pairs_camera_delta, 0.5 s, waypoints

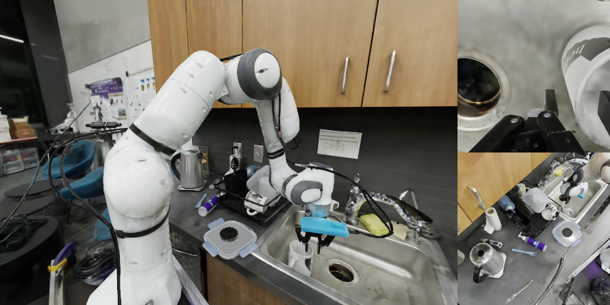R 322 373 707, 3 97 24, -96 -4 28, 39. Camera 638, -1 -97 -24

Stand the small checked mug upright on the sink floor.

position x=-2 y=-31 z=-7 rotation rx=-0.2 ry=+0.1 rz=-0.1 grip=-1
